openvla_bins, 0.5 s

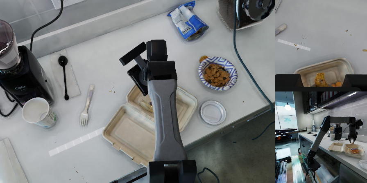R 28 -11 768, -31 1 95, 76 -60 25, 24. Camera 776, 0 -41 -91

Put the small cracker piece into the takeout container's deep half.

128 134 146 127 127 127 48
